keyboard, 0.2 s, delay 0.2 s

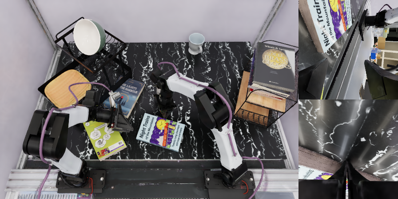R 59 962 464, -11 99 -8, 96 12 24, 0. L -100 883 370, 95 32 -3, 30 -92 -26, 67. Camera 975, -1 86 50, 100 1 0

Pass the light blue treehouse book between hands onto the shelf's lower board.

R> s1
